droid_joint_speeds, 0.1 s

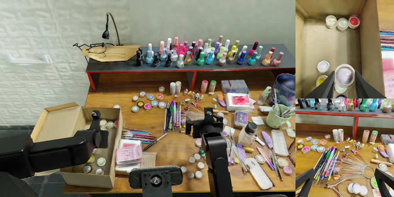R joints -4 6 -1 -121 -5 -1 53, 446 -227 158, 95 1 -32, 1 -100 1, 99. L joints 70 -48 -94 127 91 71 -36, 410 186 114, 50 -10 -86, -15 -99 2, 32. Camera -42 19 855, 66 -4 -75, -9 -100 -2

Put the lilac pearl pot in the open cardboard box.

[0.00, 0.00, 0.00, 0.00, 0.00, 0.00, 0.00, 0.01, -0.32, 0.03, 0.00, -0.18, -0.06, -0.11, 0.25, 1.00]
